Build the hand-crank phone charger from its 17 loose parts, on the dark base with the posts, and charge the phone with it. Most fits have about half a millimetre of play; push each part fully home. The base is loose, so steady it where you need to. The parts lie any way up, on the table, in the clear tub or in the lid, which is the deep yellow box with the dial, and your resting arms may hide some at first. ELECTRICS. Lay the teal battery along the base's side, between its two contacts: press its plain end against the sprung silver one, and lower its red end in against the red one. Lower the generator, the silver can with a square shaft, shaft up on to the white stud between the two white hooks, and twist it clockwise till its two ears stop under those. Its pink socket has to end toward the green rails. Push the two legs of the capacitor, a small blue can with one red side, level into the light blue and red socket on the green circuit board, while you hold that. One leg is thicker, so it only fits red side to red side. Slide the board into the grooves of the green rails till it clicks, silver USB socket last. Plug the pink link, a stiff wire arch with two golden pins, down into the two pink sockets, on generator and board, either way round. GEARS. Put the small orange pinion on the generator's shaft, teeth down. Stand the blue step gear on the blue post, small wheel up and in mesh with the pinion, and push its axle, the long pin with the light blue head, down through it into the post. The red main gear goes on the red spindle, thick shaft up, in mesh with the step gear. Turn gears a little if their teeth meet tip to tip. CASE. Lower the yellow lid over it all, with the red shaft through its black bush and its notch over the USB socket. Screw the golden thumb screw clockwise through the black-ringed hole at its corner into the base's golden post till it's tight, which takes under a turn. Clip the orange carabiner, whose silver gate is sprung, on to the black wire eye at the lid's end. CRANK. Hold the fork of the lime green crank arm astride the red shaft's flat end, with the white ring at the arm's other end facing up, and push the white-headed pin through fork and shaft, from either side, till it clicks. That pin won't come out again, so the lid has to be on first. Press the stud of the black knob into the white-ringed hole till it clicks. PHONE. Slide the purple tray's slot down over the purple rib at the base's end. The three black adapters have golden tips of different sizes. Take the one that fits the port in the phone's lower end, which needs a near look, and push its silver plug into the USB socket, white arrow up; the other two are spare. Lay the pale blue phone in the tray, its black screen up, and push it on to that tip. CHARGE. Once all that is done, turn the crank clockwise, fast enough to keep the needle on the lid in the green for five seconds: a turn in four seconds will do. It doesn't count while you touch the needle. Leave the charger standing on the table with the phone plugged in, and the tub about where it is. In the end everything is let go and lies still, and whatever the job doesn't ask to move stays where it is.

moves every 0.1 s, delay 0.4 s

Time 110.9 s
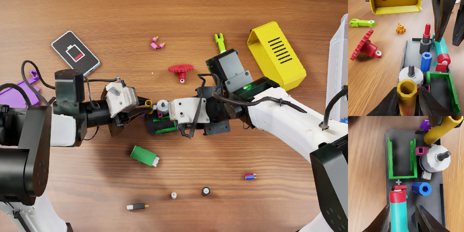C572 R513714319448585508484481597022 L491714327589535528530500405016

L496511494495498501490
R502503500498501492495 L496510494495498501490
R504506500497501484495 L496511493494498501490
R505507505498502478493 L496511493495497502490
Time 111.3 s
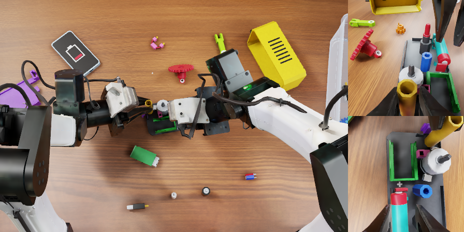C572 R513714319447585507484482597022 L491714327589535528530500405016

R507512505498502475495 L496511493495497502490
R510516505498503474494 L496511494495498501490
R512516506498504473500 L496510495495498501490
R512515507499504473500 L496510495495498501490
R511514507499504473500 L496511494495497502490
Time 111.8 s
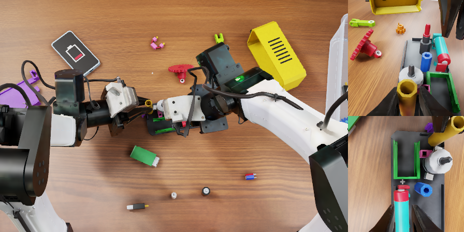C572 R512711318458591503480488597014 L491714327589535528530500405016

R511519506500504477492 L496511493495497502490
R510523507501504481492 L496511494495498501490
R513527502499503485500 L496510495495498501490
R513526499498502488500 L496510494495498501490
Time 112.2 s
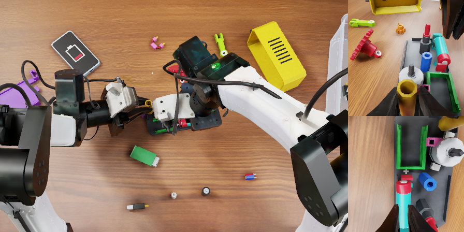C572 R514712318481598499478496598008 L491714327589535528530500405016

R513524497497502491500 L496511493495497502490
R512522496497502492500 L496511493495497502490
R512523495497502492500 L496510495495498501490
R512523494496502492500 L496510495495498501490
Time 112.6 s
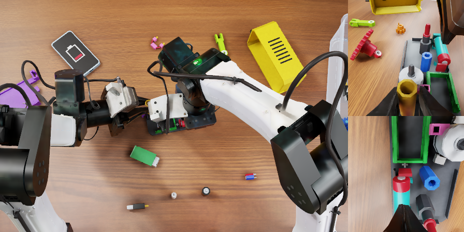C572 R515715320495600499480500598000 L491714327589535528530500405016

R512524495496501492500 L496510494495498501490
R511525497496501492500 L496511493495497502490
R510524498496501493500 L496511493494497502490
R510523497496501493500 L496510494495498501490
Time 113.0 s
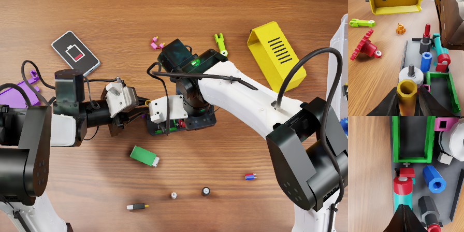C572 R516717319497600498480501598000 L491714327589535528530500405016

R510522495496501493500 L496510495495498501490
R510522495496501493500 L496510494495498501490
R510522495496501493500 L496511494495497502490
R510521495496501493500 L496511493495497502490
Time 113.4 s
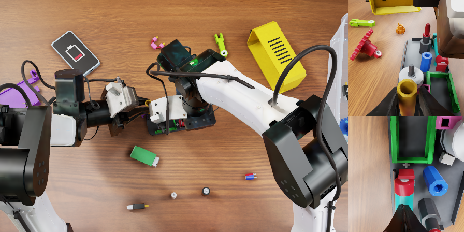C572 R516718320498600498480502598000 L491714327589535528530500405016

R510520493496501494500 L496511494495498501490
R509520494496501494500 L496510495495498501490
R510520493496501494500 L496510495495498501490
R510520493496501494500 L496511494495497502490
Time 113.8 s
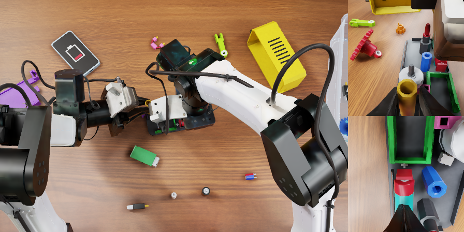C572 R516718320499600498480502598000 L491714327589535528530500405016

R510520493496501494500 L496511493494497502490
R507512494498501495500 L496511494495498501490
R504505495499501497500 L496510495495498501490
R501493500502501499500 L501500500500500500490
R497481505505501501500 L505491505505502499490
R499477502504501500500 L504492505504502500515
R502473500503501499500 L502493505503501500515
R501478501504501500500 L502493505504501500513
R499485503504501500500 L502490507506501499500
R499489503504501500500 L495487505505501499500
R499490503504500500500 L489485503505501499500
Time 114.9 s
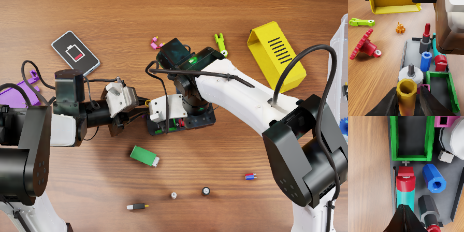C572 R516716320500600497480503598000 L491714327589536528530499405024

R499491503504500500500 L487483502506501498500
R499491503504500500500 L490477507511502498500
R499492502503500500500 L494476505511503498500
R500494502 L495478502510504498500
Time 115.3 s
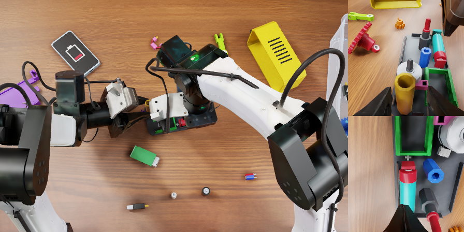C572 R516714319500600497481503598000 L490716326588538527531495405031

R500497502 L494479502510504498500
L494479503510503498500
L495478504511503498500
L495478503510503497500
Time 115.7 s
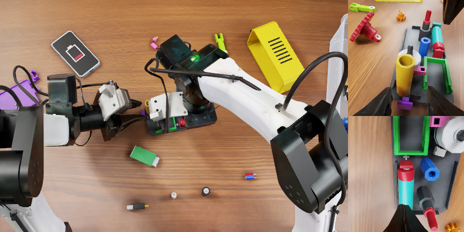C572 R516712320499600499481501598000 L486716324588540528533493406031

L497479504510503497500
L499479505510503497500
L501480506510503498500
L501480506509503498500
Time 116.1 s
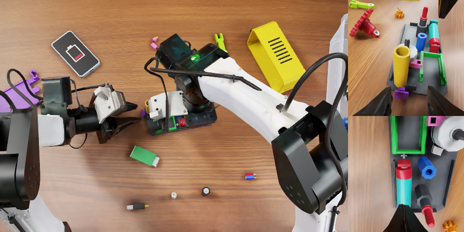C572 R516711320500600500481500598000 L484716323588540527533492406031

L501481506509503498500
L501480507510503498500
L500483507508502498500
L500489505505501498500
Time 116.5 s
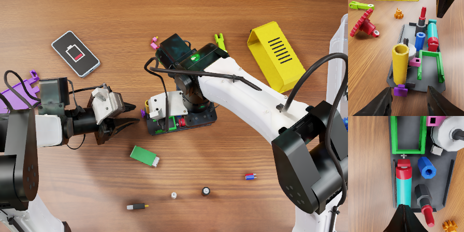C572 R516711320500600500481500598000 L483716322588540527532492406031

L500495502
L500498501
L500499502
hold
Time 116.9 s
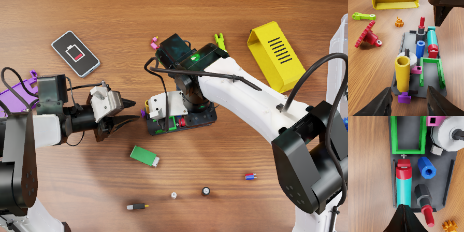C572 R516711320500600500481500598000 L483712323589537528530498405031

hold
hold
hold
R498486497500502500514 L493499494497495502500
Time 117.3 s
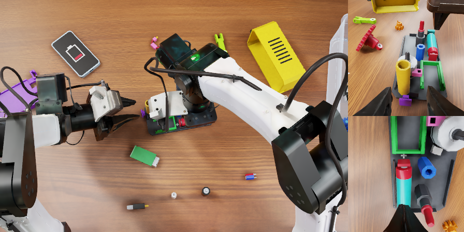C572 R516711320500600500481500598000 L483711324589535528530499405031

R495471495500504500507 L486497487495491503500
R491460496502505501500 L481498480492487504500
R491468499503505502500 L486505481490489503500
R492468499502505502500 L486507483489488503500
R494467496501506501500 L483505483488487504500
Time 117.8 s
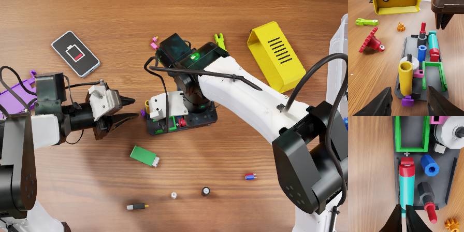C572 R516709319501600498481502598007 L482709324589535530532501405031

R491462495501506501500 L480502481488484504500
R492472497502505501500 L485504486491488504500
R490472496502506501507 L484506485490487503500
R490470493500507500507 L481506483488485503500
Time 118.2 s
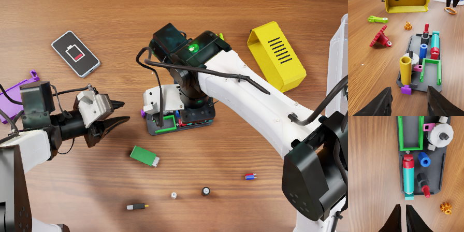C572 R514697318500600499485501599005 L477706320584538539542500409031

R487467493500507500500 L479503482489484504500
R479475489501513502516 L475500481489482505500
R474487484500519504516 L470500479487479505500
R471505478499524503523 L467495481489477506500
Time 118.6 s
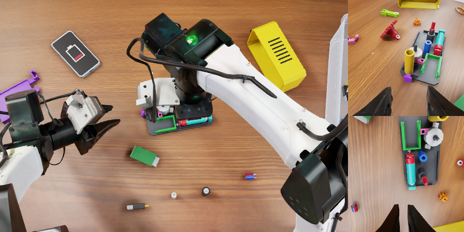C572 R512685315500600499490501599010 L471702317577543547553497416031

R473515476498526503517 L466490485491477506500
R482516482498522501508 L474495490493483505500
R488526483496519498505 L475495493493485505500
R488534486497517497505 L475495491492484504500
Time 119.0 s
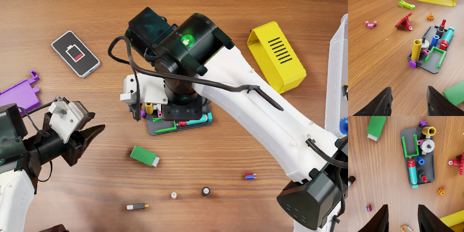C572 R505674311496600503501497600031 L463697312565549558569494427031

R488540484496515496500 L474493490493484505500
R491545485495513495500 L474493490493484505500
R494550488495511494500 L475494489492484505500
R496557489495510493500 L474494488492484504500
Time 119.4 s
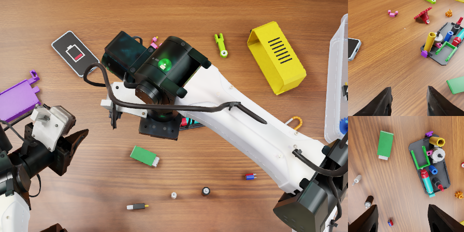C572 R497678305494600504520497598047 L455693307552556565581494441031

R499548491495507493500 L480496492494488503500
R501550490494507492500 L480496492494488503500
R500549491494507493500 L481497490493487503500
R500551490494506493500 L480496490493487503500
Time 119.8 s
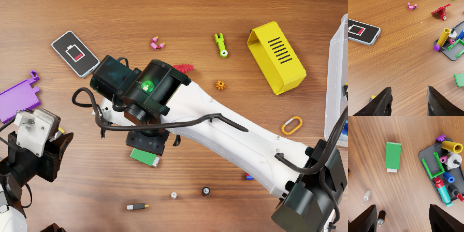C572 R493687301493600504531498595048 L447689303538561570589495455031

R501549489494505492500 L481497491493488503500
R503539490495504493500 L486499493494491502500
R503531493496503495500 L487500493494491501500
R504527495497502496500 L487500492494491501500
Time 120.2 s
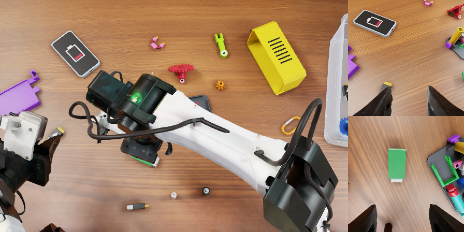C572 R490697300496600502537499593048 L442686301528564572594497466031

R504527496497501496500 L486499492495491501500
R505527495497501496500 L487499493495492501500
R505527495497500496500 L489500493495493501500
R506526495496500495500 L490500493495493501500
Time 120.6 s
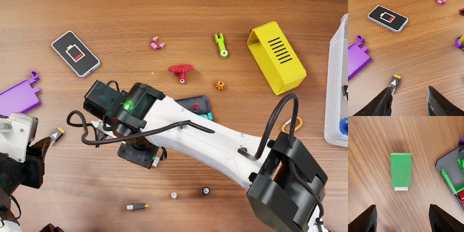C572 R489703299497600501540500592048 L438684299520566572597499475031

R505526495496500495500 L490500493495493501500
R505526495497500496500 L490501494495493501500
R505524496497500496500 L492502495495495500500
R507523494496500495500 L495504496495496499500
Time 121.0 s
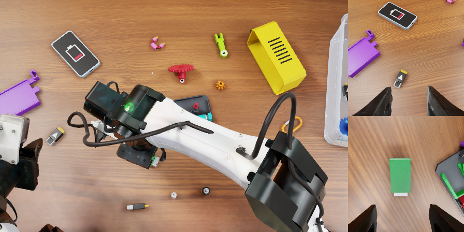C572 R488705299496600502540500591048 L435682297514567572598500481031

R507521494496500495500 L496504497496497499500
R507521494496500495500 L497505497496497499500
R507521494496500495500 L497505497496497499500
R506518495497500496500 L497505497496498499500
